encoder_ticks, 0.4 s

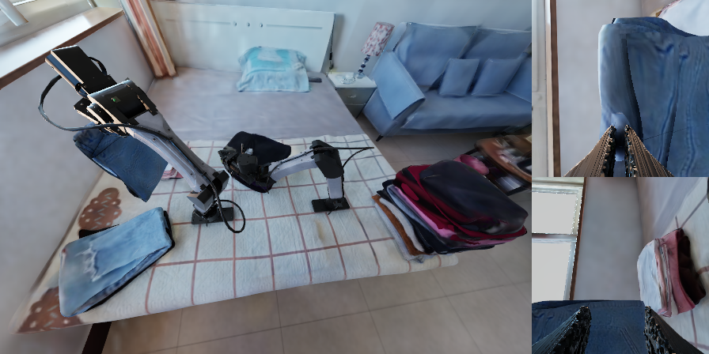R joints 79 118 78 35 37 92, 207 237 232, 74 67 -7, -3 -8 -100, 40. L joints 52 66 110 -73 -2 75, 154 518 466, 52 70 -49, -8 -53 -85, 9. Camera -272 124 758, 54 -12 -83, -12 -99 6
2950,3388,2932,2441,2468,3092,40,2635,2798,3304,1214,2028,2896,9

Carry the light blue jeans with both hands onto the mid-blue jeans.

2934,3251,2828,2407,2438,3092,40,2770,2768,3326,1209,2025,2866,3
